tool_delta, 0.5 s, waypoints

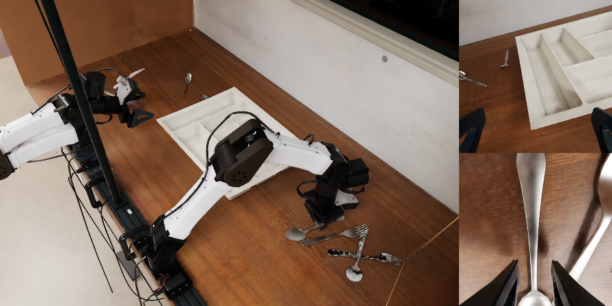R 235 964 713, 1 100 0, 41 0 -91, 29. L -282 849 1100, 84 34 41, 38 16 -91, 93. Camera 987, -1 70 72, 100 1 0

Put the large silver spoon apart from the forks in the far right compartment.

R492499515500497500499 L500500500
